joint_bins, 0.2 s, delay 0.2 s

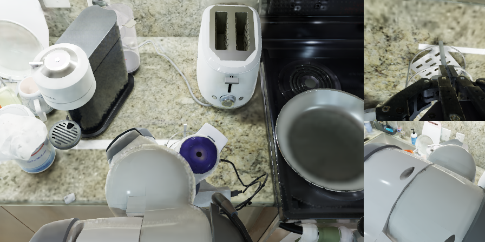R joints -8 22 5 -137 49 178 -57, 551 -83 92, 33 2 -94, -5 100 0, 8. Camera 138 -52 1047, 50 -2 -87, -3 -100 0

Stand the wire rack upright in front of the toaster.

133 128 123 128 127 128 130 103
